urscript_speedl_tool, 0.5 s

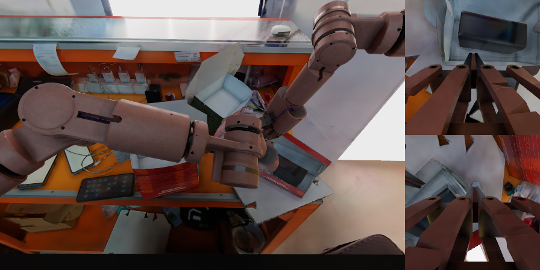R 188 440 417, -7 95 32, -24 -33 91, 0. L 189 489 332, 39 86 34, 80 -12 -59, 0. Base. Head 0 46. Camera 575, 0 72 69, 100 0 0

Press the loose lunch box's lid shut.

speedl(in_tool([-0.004, 0.062, -0.126, 0.04, 0.01, 0.30]), a=5) # right
rq_move(255) # right
speedl(in_tool([0.000, 0.000, 0.000, 0.00, 0.00, 0.00]), a=5) # left
rq_move(255) # left
set_base([0.000, 0.000, 0.000])
set_head([0.00, 0.00])
